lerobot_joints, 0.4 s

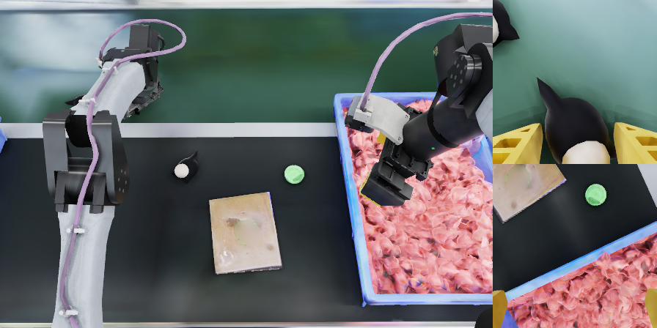R joints -6 91 87 -78 -22 -69, 305 -197 196, 16 37 -92, 91 -41 -1, 93. L joints -3 156 136 -47 -25 -43, 602 276 -9, 38 40 -83, 73 -69 0, 47. Camera -2 -2 702, 52 0 -86, 0 -100 0
{"right_j1.pos": -5.6, "right_j2.pos": 90.6, "right_j3.pos": 86.7, "right_j4.pos": -78.5, "right_j5.pos": -22.1, "right_j6.pos": -69.3, "right_grip.pos": 100, "left_j1.pos": -2.5, "left_j2.pos": 155.7, "left_j3.pos": 135.8, "left_j4.pos": -46.9, "left_j5.pos": -24.7, "left_j6.pos": -43.5, "left_grip.pos": 50}

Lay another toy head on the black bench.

{"right_j1.pos": -5.6, "right_j2.pos": 90.6, "right_j3.pos": 86.7, "right_j4.pos": -78.5, "right_j5.pos": -22.1, "right_j6.pos": -69.3, "right_grip.pos": 100, "left_j1.pos": -2.6, "left_j2.pos": 148.1, "left_j3.pos": 134.5, "left_j4.pos": -46.8, "left_j5.pos": -24.7, "left_j6.pos": -43.5, "left_grip.pos": 46}
